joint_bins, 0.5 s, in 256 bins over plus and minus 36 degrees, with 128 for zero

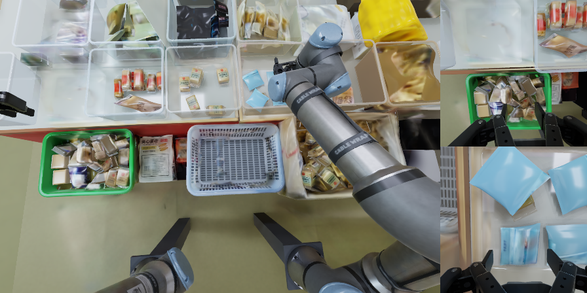R joints -79 -133 -76 -63 90 -82, 737 -295 38, -2 -1 -100, 100 5 -2, 84. L joints -53 -110 -76 -84 90 37, 588 585 272, 0 0 -100, 0 -100 0, 47. Camera 381 37 728, 17 -4 -98, -6 -100 3

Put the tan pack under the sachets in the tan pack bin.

154 135 120 130 128 10 245 128 128 128 128 128 128 136
